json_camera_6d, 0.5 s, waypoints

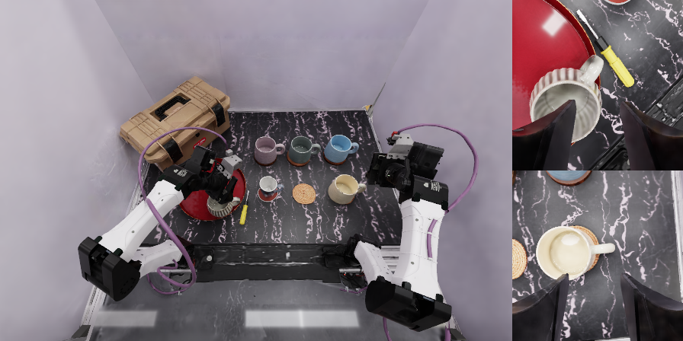R 405 13 718, 8 -28 96, 100 7 -7, 51. L -105 85 778, 53 17 83, 68 50 -53, 42. Camera 852, -3 -51 -86
{"right": {"position": [0.405, 0.013, 0.718], "rotation": [0.053, -0.956, -0.288, 0.995, 0.075, -0.065], "gripper": 0.051}, "left": {"position": [-0.105, 0.085, 0.778], "rotation": [0.511, -0.847, -0.145, 0.681, 0.502, -0.534], "gripper": 0.042}}

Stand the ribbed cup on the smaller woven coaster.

{"right": {"position": [0.404, 0.014, 0.718], "rotation": [0.055, -0.955, -0.292, 0.995, 0.077, -0.065], "gripper": 0.051}, "left": {"position": [-0.115, 0.100, 0.788], "rotation": [0.495, -0.868, -0.043, 0.728, 0.441, -0.524], "gripper": 0.042}}
